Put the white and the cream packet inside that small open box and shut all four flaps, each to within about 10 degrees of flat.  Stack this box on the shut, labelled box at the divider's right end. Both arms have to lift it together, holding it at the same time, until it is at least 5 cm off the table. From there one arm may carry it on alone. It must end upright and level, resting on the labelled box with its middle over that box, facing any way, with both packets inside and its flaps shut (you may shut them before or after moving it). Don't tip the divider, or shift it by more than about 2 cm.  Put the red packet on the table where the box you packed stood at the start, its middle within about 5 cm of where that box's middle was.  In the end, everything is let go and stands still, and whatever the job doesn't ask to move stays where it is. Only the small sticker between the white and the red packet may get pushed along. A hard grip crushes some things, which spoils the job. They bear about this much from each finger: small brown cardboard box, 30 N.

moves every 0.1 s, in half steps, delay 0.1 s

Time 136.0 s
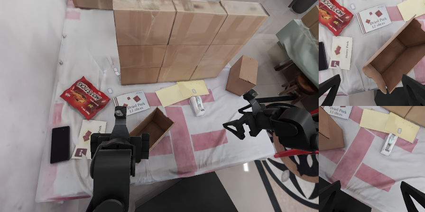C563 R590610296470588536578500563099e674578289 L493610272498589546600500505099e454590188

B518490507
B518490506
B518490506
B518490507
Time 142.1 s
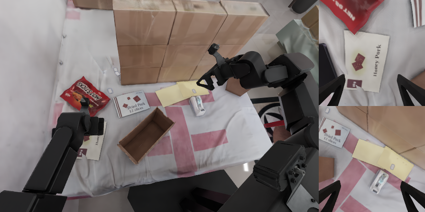C563 R569610340466588532569500572099e653578344 L454656288500599513600499509083e446587207

L478536475493496500500
L481530489
L484532489497496500500
L491536484493498500500
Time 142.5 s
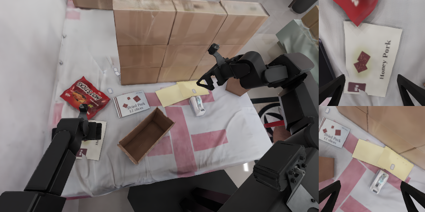C563 R569610340466588532569500572099e653578344 L451663285500599510600499510083e446587207

L495532487
L496526492
L500524497
L502524497
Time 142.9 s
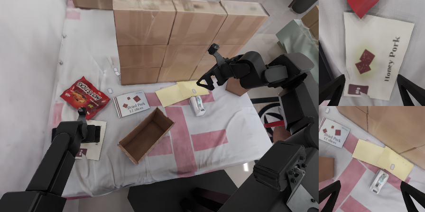C563 R569610340466588532569500572099e653578344 L449667283500600508599500511083e446589207

L503524500
L506524502
L506518502
L506514502
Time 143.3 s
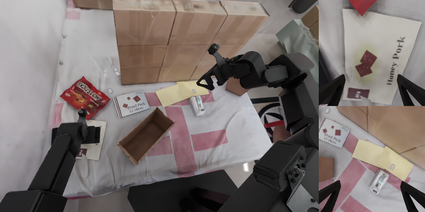C563 R569610340466588532569500572099e653578344 L449670283500600508599500511083e446590207

L506510502
L506510502
L506510502
L506510502
L506508502
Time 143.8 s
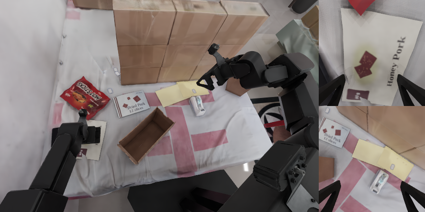C563 R569610340466588532569500572099e653578344 L449670283499600508599500511083e446590208

L503504500
hold
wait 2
L500504500
L498510499
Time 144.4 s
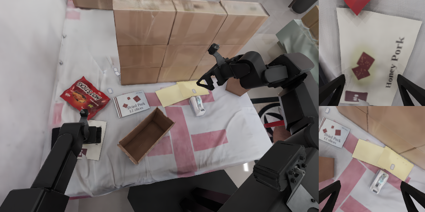C563 R569610340466588532569500572099e653578344 L449671283500600507599500511083e447591208

L501518498
L501524498500502500500
L503520500
L503518495
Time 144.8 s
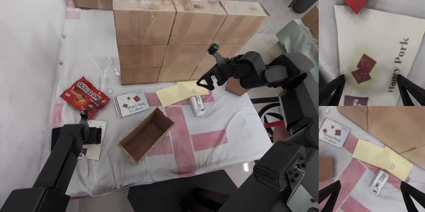C563 R569610340466588532569500572099e653578344 L449673283499600508600500510083e447592208

L510514482497504500500
L516514470496506499500
L524512444497514498500
L530514421495520497500
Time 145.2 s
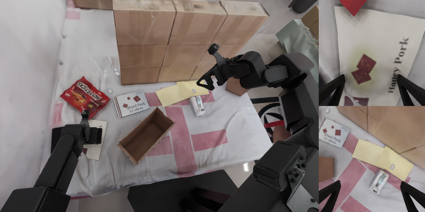C563 R569610340466588532569500572099e653578344 L450674283499599510600501506083e447591207

L524514402492526497500
L519512403493534500500
L517512402493536500500
L517514402494534498500
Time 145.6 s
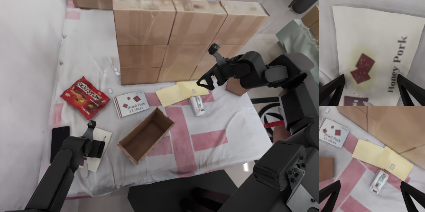C563 R569610340466588532569500572099e653578344 L454674269501599511598501480083e446588196

L514512400493534500500e505484433
L512512399491536499500e507484434
L508510401492532497500
L497510403493528500500
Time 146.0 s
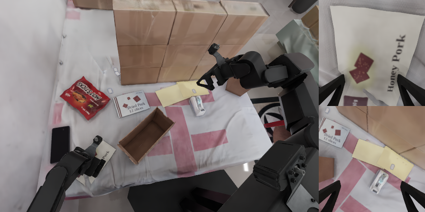C563 R569610340466588532569500572099e653578344 L457674257503599510590502456083e447584187

L490506403493524500500
L487506406493518500500
L489508432493510500500
L492506441493508500500
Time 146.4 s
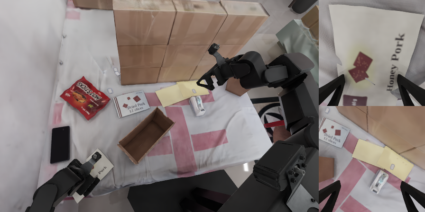C563 R569610340466588532569500572099e653578344 L454674244504599509580502441083e448580179

L495506448496510499500
L491502443494506501500
L490502444493502500500
L495502458494502501500
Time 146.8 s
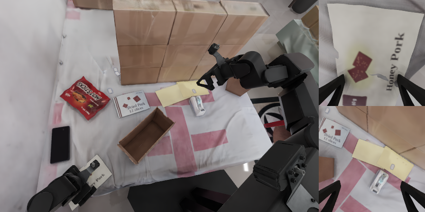C563 R569610340466588532569500572099e653578344 L453674238505600508576501435083e449578175

L495504465
L495502465496502499500
L496502461496504499500
L493504464
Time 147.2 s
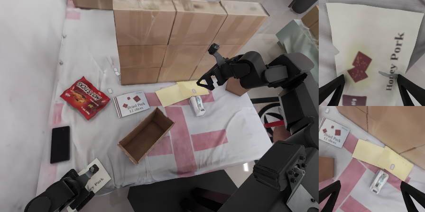C563 R569610340466588532569500572099e653578344 L453674235506600508574501432083e450577173

L493504464494500501500
L496504468
L496504471
L497504473
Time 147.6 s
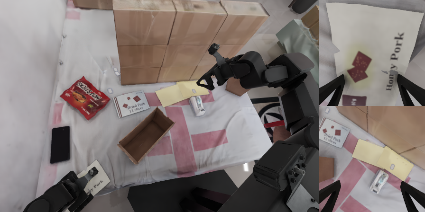C563 R569610340466588532569500572099e653578344 L452674233506600508572501431083e450576172

L497504473
L497504473
L497506473
L500500500500500500500
L500500500
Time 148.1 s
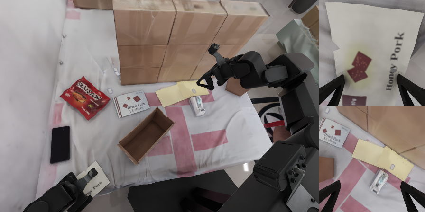C563 R569610340466588532569500572099e653578344 L452674232505600507573501431083e450576172

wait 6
L499494497
L499486497
L503476492504502508500
L504466488511502515500
L513462475517506521500
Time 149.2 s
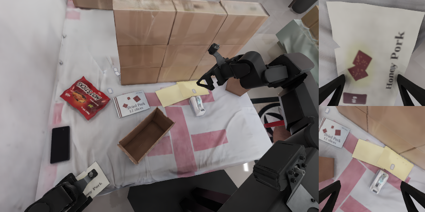C563 R569610340466588532569500572099e653578344 L451672230499600509572507431083e452574168

L523466470519508525500
L537470467520508524500
L540474467521510522500
L539484471522508520500
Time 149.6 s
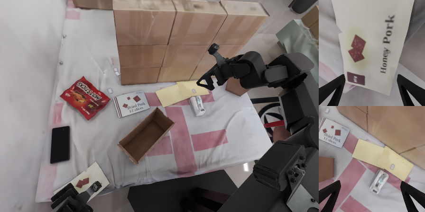C563 R569610340466588532569500572099e653578344 L451668225480595522565530430083e456568160

L534492475524506522500
L536506479523504519500
L534514480525500517500
L529518483525500517500
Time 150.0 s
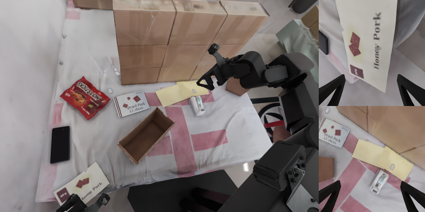C563 R569610340466588532569500572099e653578344 L454667221460581543553558438083e458567157

L529522483523500516500
L522528496525502517500
L513536502525502517500
L499532504517500514500
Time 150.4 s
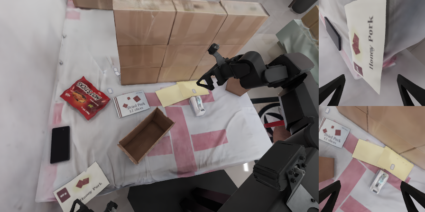C563 R569610340466588532569500572099e653578344 L458670219449564558542577452083e455574161

L493526507510500510500
L487512515512502511500
L490514515510500510500
L495512511507500505500
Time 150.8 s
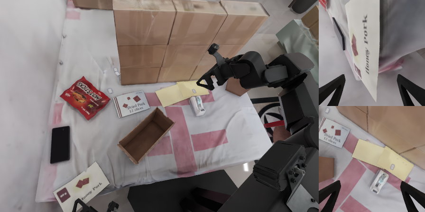C563 R569610340466588532569500572099e653578344 L456673220445556562537583457083e453582165

L496510512507500505500
L491506513510500507500
L497510515508502503500
L498506513
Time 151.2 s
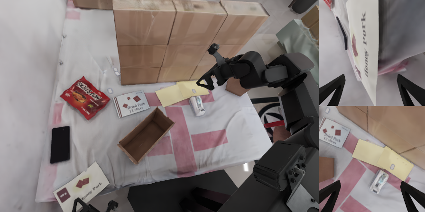C563 R569610340466588532569500572099e653578344 L455674221443551564533586461084e453586167

L499500509
L499498509
L500498510
L499498509
L499498509
L500498507
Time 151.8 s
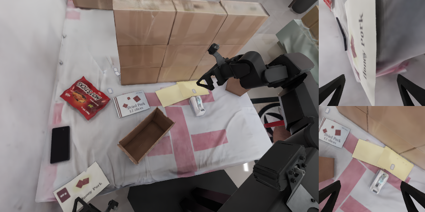C563 R569610340466588532569500572099e653578344 L455675221443551565533586461084e453587168

L499498504
L499498504
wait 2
L500500500500500500460
L500500500500500500460
L500500500500500500460
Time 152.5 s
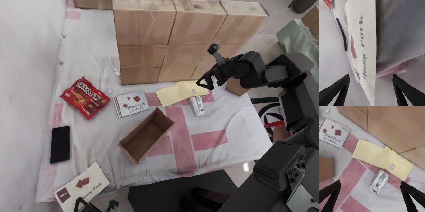C563 R569610340466588532569500572099e653578344 L455675222443551565533586462059e453588168

L500500500500500500460
L500500500500500500466
L500500500500500500483
L500500500500500500493
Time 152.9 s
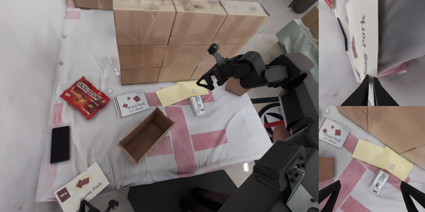C563 R569610340466588532569500572099e653578344 L455675222443550565533587462006e453588168

L500500500500500500494
L500500500500500500494
L499490502
L498482503
L494454505
L493426507
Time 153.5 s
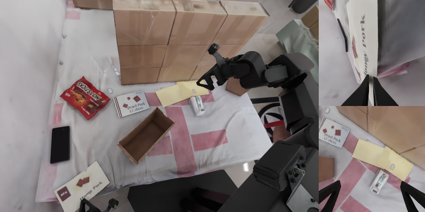C563 R569610340466588532569500572099e653578344 L455674223444551566533586461006e453586167

L491398513497494498494
L501390520495494494500
L518372537498496489500
L525370542495496487500
